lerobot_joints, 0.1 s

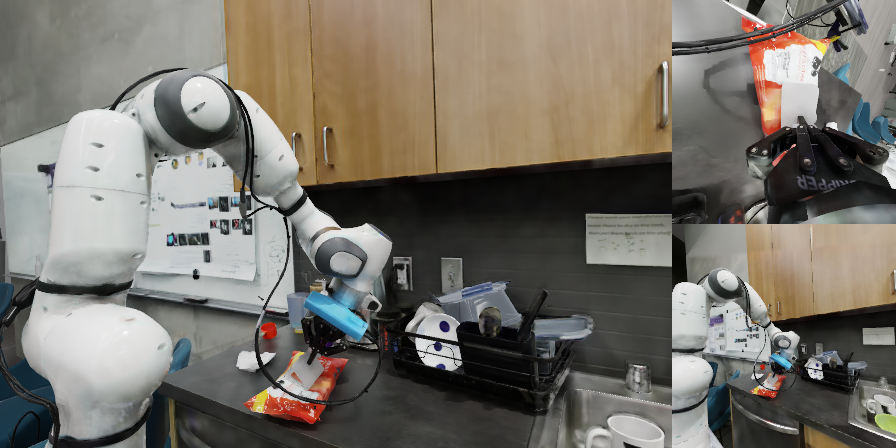R joints -1 7 -7 -130 32 119 -48, 469 31 86, -16 48 -86, -29 81 51, 0. Camera -209 -536 429, 82 58 -3, 58 -82 -4
{"j1.pos": -1.4, "j2.pos": 6.7, "j3.pos": -7.1, "j4.pos": -130.3, "j5.pos": 31.6, "j6.pos": 118.7, "j7.pos": -47.9, "grip.pos": 0}

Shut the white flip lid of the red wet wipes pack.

{"j1.pos": -0.3, "j2.pos": 5.0, "j3.pos": -6.2, "j4.pos": -134.1, "j5.pos": 32.5, "j6.pos": 121.5, "j7.pos": -46.3, "grip.pos": 0}
